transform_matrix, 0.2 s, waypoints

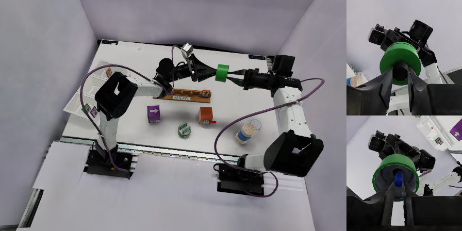R 321 -178 306, 45 80 -40, -71 5 -70, 11. L 340 -113 300, 25 -93 26, -24 20 95, 24. Camera -198 5 891, 47 3 -88, 11 -99 2
right matrix: 0.544 -0.708 0.451 0.321 -0.602 0.046 0.797 -0.178 -0.585 -0.705 -0.401 0.306; gripper: 0.011
left matrix: 0.936 -0.245 0.252 0.340 0.303 0.197 -0.932 -0.113 0.178 0.949 0.259 0.300; gripper: 0.024

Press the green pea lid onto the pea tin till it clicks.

right matrix: 0.547 -0.703 0.455 0.321 -0.600 0.050 0.799 -0.178 -0.585 -0.709 -0.394 0.308; gripper: 0.000
left matrix: 0.937 -0.247 0.247 0.340 0.299 0.201 -0.933 -0.113 0.180 0.948 0.262 0.300; gripper: 0.000
